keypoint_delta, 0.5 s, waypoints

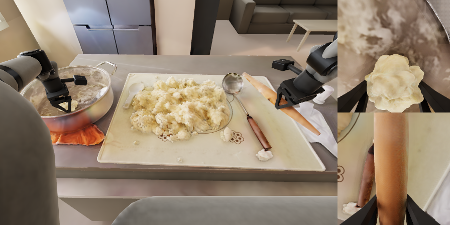R 366 368 392, -8 98 20, 94 1 35, 32. L -416 466 489, 0 100 -1, 55 -1 -83, 58. Base. Camera 484, 0 72 70, 100 0 0

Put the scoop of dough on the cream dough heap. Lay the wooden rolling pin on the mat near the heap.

R500500500507500503493500498 L496495499495500507501499494 B500500500
